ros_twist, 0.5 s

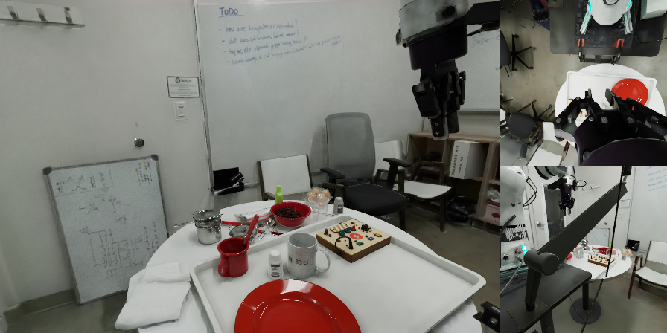R 338 -14 420, -16 -17 -97, -7 98 -16, 35. Camera 119 489 480, 86 -44 -26, -47 -88 -4

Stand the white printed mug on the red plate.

twist: {linear: {x: 0.089, y: 0.049, z: -0.077}, angular: {x: 0.07, y: -0.07, z: 0.14}}
gripper: {position: 0.036}
